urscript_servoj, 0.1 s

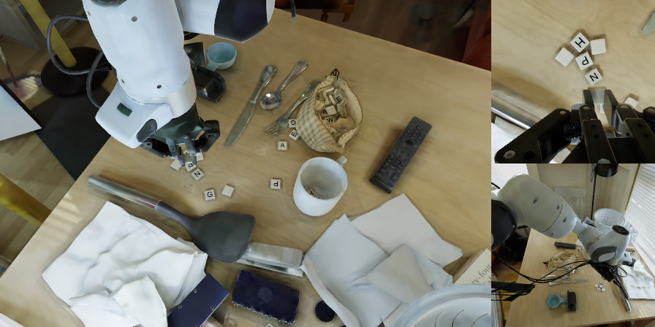R joints -7 42 -3 -95 4 137 -19, 672 -106 79, 0 2 -100, -15 99 2, 17. Camera 961 -1 596, -47 0 -88, 0 100 0
servoj([-0.1146, 0.7261, -0.0588, -1.6643, 0.0731, 2.3952, -0.3365])
rq_move(206)

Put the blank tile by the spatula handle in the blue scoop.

servoj([-0.0981, 0.5588, -0.0656, -1.9293, 0.0418, 2.4916, -0.3789])
rq_move(254)
